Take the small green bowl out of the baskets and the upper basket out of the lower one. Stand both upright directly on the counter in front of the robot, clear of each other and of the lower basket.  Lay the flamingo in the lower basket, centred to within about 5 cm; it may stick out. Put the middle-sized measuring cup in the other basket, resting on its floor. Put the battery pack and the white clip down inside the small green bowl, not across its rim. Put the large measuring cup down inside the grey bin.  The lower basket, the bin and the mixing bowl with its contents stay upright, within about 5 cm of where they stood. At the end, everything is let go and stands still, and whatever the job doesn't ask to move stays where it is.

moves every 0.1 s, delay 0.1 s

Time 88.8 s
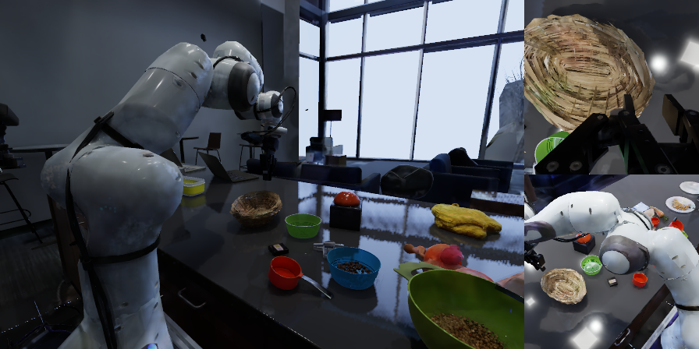C512 R503560501490596476537526589035e471479406

hold
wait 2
R501509500
R502519500
R502528499
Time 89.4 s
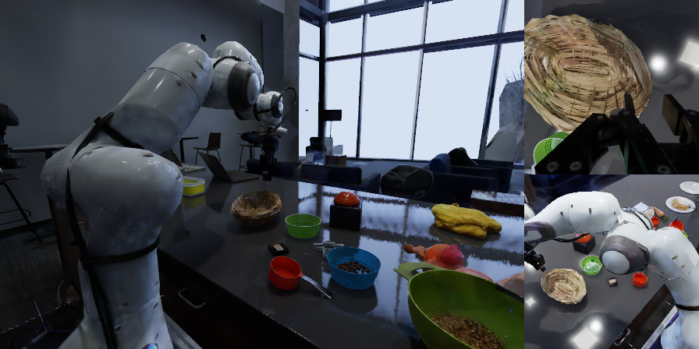C512 R503561501490597476537526589035e471479406

R501533498
R500533497
R499532497
R499525499
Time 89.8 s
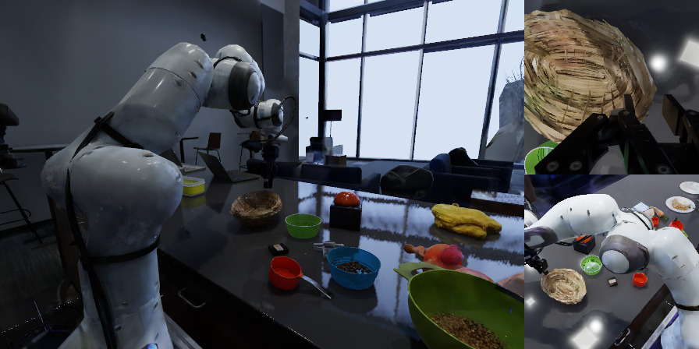C512 R503569500490597476538526589035e471479405

R499518500
R499510502
R499506503
R500504504
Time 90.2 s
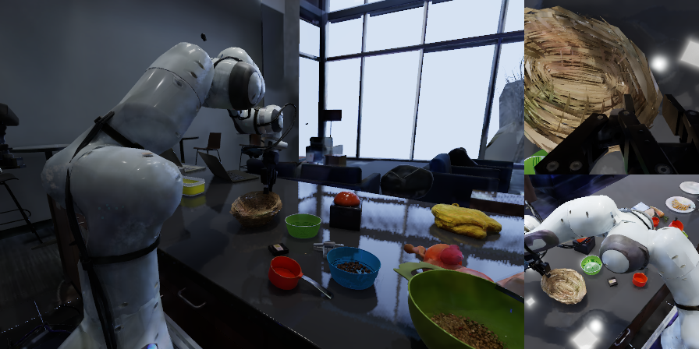C512 R503574499490596476537526589035e472479405

R500503504
R500503504
R500503504
R500503504501501500466
R500503504501501500466
R500503503500501500467
